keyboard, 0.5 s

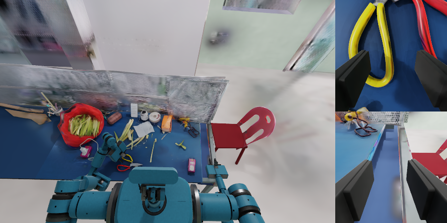R 397 1157 489, 2 37 93, 100 -2 -1, 34. L -329 1203 514, 26 96 -13, -47 0 -88, 48. Camera 1235, 2 76 65, 100 -3 0

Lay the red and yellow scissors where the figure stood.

L> d1 r6 s8 q5 z24
